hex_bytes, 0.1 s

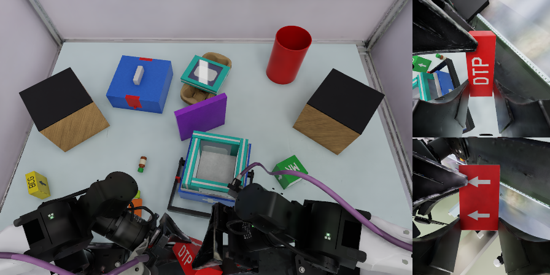R -1 549 6, -72 68 -13, 70 69 -19, 60. L -61 570 34, 82 41 -40, -55 36 -76, 38. Camera 707, -1 89 45, 100 1 0

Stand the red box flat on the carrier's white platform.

80080080080580F7EF1AA8088117FF7EA81380BFFF
